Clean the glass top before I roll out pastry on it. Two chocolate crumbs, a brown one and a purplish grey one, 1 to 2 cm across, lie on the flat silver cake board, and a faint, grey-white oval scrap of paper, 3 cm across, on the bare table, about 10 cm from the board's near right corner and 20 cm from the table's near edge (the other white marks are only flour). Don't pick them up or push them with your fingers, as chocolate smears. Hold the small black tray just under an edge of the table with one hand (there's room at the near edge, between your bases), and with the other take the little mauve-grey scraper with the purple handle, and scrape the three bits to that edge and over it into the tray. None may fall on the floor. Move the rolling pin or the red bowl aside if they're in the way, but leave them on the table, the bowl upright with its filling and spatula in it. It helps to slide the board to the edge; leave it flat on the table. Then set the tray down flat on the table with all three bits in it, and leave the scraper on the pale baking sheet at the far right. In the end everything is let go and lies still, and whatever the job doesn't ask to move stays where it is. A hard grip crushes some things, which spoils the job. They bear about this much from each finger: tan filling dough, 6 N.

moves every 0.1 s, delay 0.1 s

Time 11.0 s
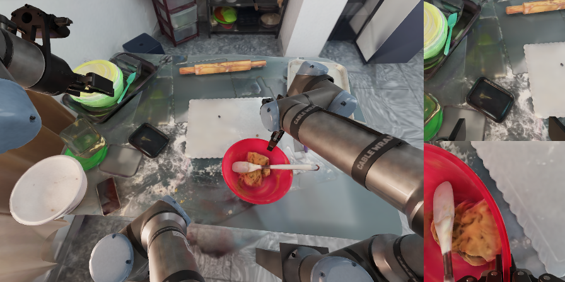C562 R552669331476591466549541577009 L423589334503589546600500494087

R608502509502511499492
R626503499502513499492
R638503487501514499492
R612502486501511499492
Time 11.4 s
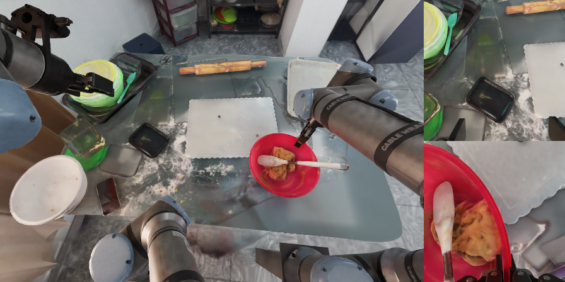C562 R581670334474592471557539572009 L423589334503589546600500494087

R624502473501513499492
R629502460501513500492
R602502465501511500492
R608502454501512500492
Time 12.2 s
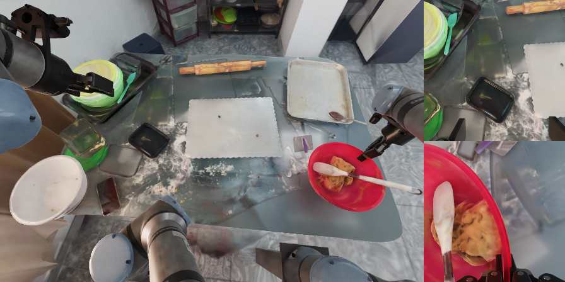C562 R636671317469592478571538559009 L423589334503589546600500494087

R560501452500507500492
R538500468500505500492
R522500481
R512500490
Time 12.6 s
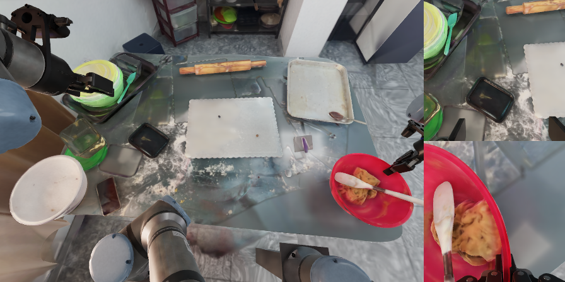C562 R652671306467592480574538555009 L423589334503589546600500494087

R506499495
R503499498
hold
hold
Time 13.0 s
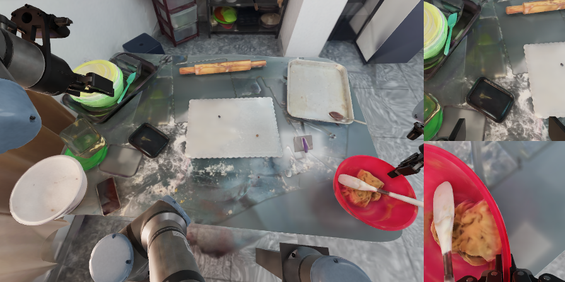C562 R654671304467592480575538554009 L423589334503589546600500494087

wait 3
R500506501
R500517501
R500522501
R499520500
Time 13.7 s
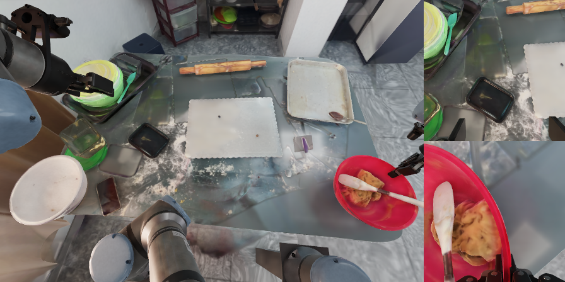C562 R655672304467592480575538554009 L423589334503589546600500494087

R499515500
R499509500
R499505500
R499503500
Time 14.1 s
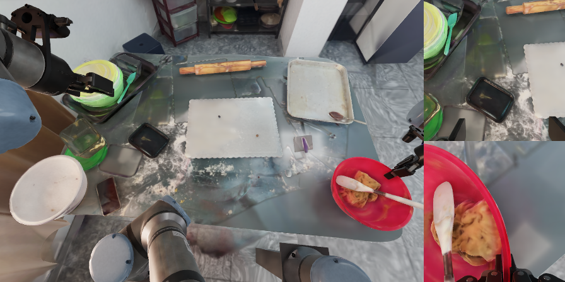C562 R655676304467592480575538554009 L423589334503589546600500494087

R499502499
hold
R499501499500500500540
R500500500500500500540
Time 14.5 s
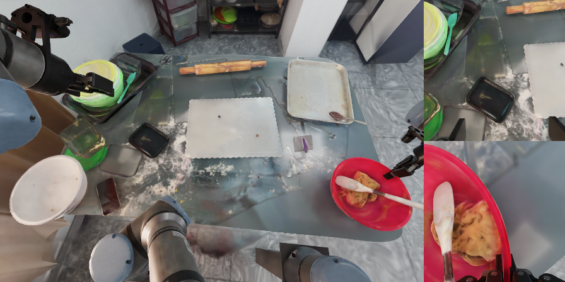C562 R655677304467592480575538554009 L423589334503589546600500494087

R500500500500500500540
R500499500500500500540
R501494503500500500540
R502489506500500500540
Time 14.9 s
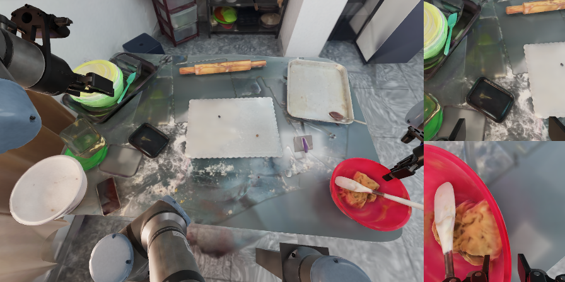C562 R654677304467592480575538554040 L423589334503589546600500494087

R503483509500500500540
R504480511500500500539
R505478512500500500530
R505477512501500500517
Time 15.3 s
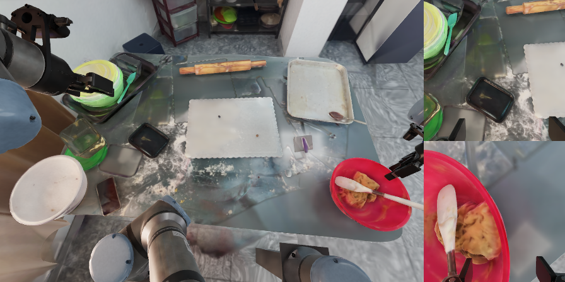C562 R655674305467592480575539553077 L423589334503589546600500494087

R505478511
R504478511
R504478511
R504478512
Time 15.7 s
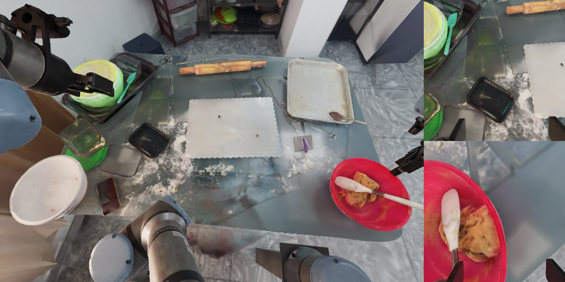C562 R656669308467592480575539554087 L423589334503589546600500494087

R505477512
R505477512
R505476512
R504478511
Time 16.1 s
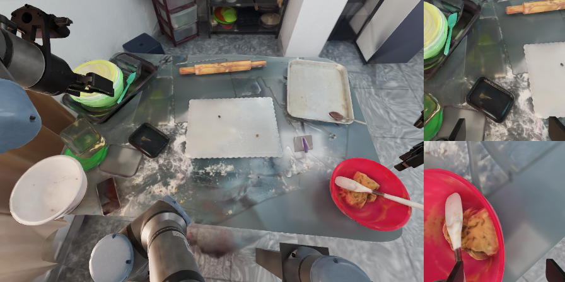C562 R657664311467592480575538554087 L423589334503589546600500494087

R503484508
R502489506
R501493503
R501496502
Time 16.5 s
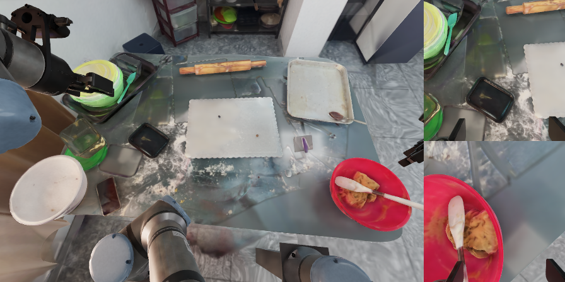C562 R658660313467592481575538554087 L423589334503589546600500494087

R501498501
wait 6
L499501501
L498503502500502501500
L495507504499505502500
L492513508499509504500
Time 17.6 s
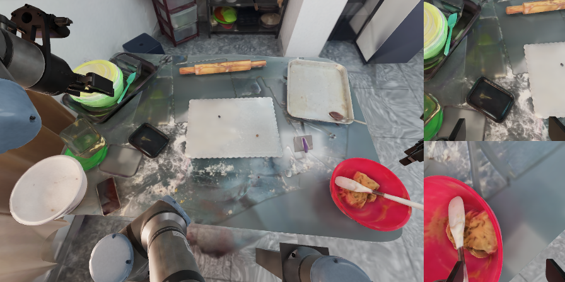C562 R658659313467592481575538554087 L423589334503589546600500494087

L488518511498513506500
L485524514498516508500
L482530516497520509500
L480536518497523510500
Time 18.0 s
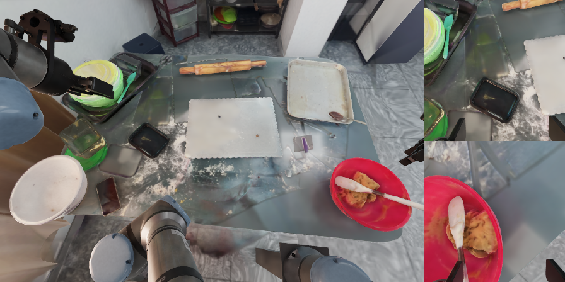C562 R658659313467592481575538554087 L420593337503589545599504484087

L478541519496526511500
L476546520496529512500
L475551521496532513500
L475555520496535514500
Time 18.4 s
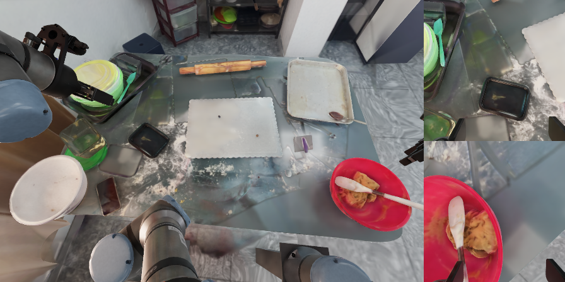C562 R658659313467592481575538554087 L415602341504591541592512464087

L476559520496537514500
L476563518496539515500
L478566517496541514500
L479568515495542514500
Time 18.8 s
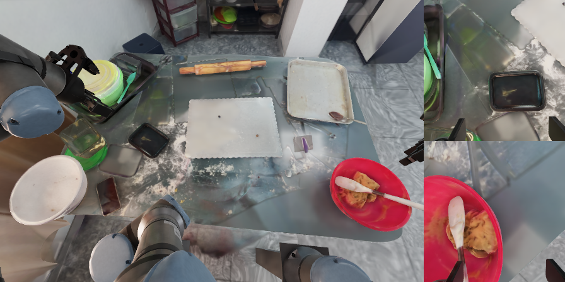C562 R658659313467592481575538554087 L409615346505593537575521438087

L481570513495543514500
L483572510495544513500
L485572508496544512500
L487572505496544512500
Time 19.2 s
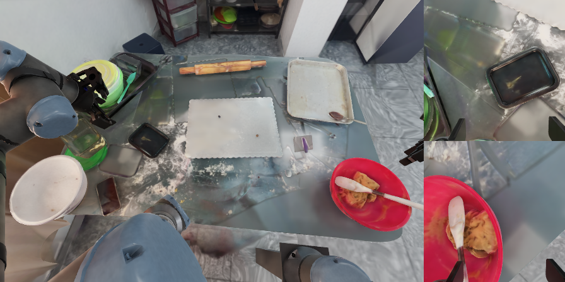C562 R658659313467592481575538554087 L404632349506595531546525415087

L489571502496544511500
L491570500496543510500
L493568497497542509500
L495565495497540508500
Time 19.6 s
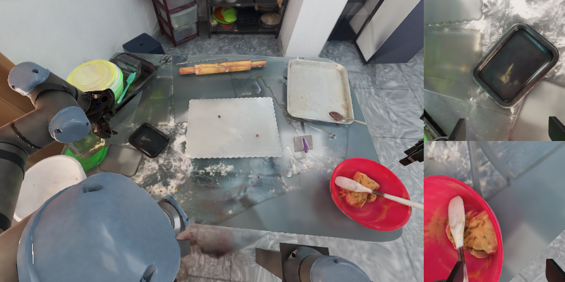C562 R658659313467592481575538554087 L401649350507596525510524404087

L497561494497539507500
L498557492497537507500
L499553492497534506500
L500548491498531505500
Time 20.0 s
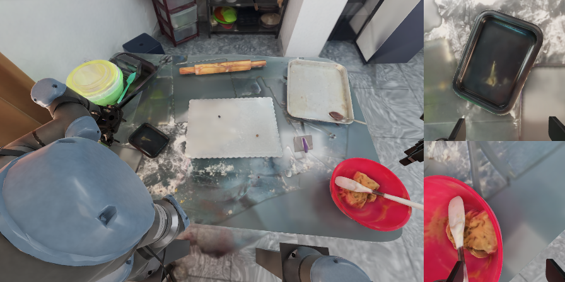C562 R658659313467592481575538554087 L400664349509598520477522405087

L501543491498528504500
L502537491498525503500
L502531492499521503500
L502525494499517502500
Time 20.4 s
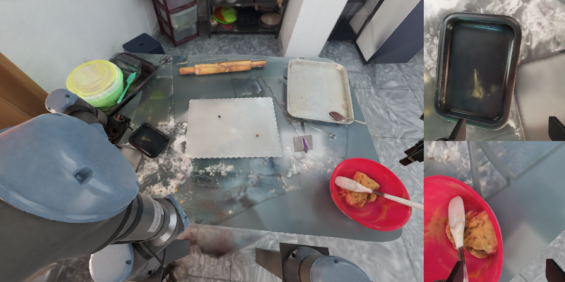C562 R658659313467592481575538554087 L400674347509598516454519413087

L502518495499512501500
L501512497499507501500
L501507498499504500500
L501504499
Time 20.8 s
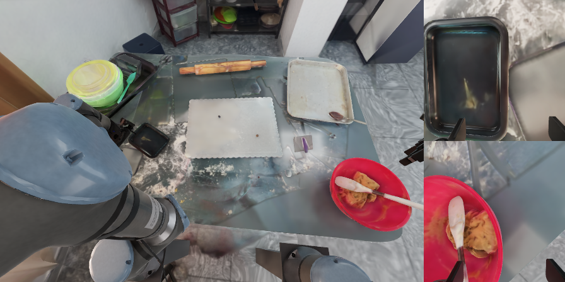C562 R658659313467592481575538554087 L401679346510598515444518419087

L501502499
hold
hold
hold
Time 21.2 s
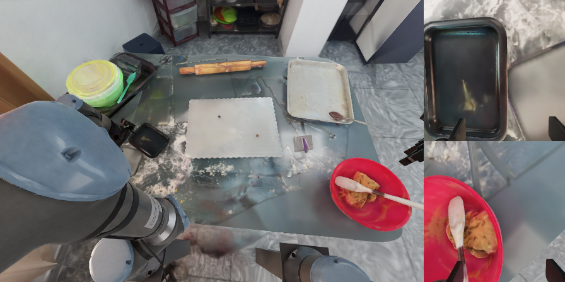C562 R658659313467592481575538554087 L401680346510598514443517420087

L501512502
L502535506
L504546508
L503540507
L503529505
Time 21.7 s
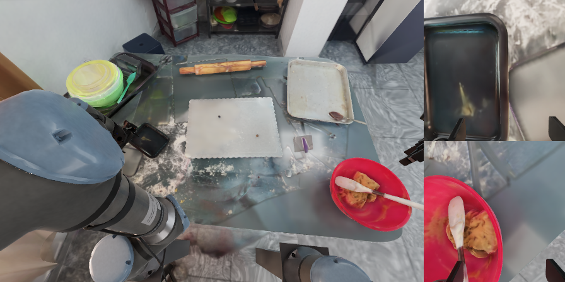C562 R658659313467592481575538554087 L401686347510599514443517420087

L502516503
L501508502
L500503501
hold
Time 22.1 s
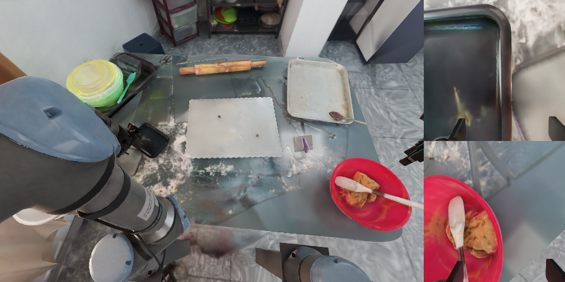C562 R658659313467592481575538554087 L402691348510599514443517420087

hold
hold
hold
L500500500501500500460
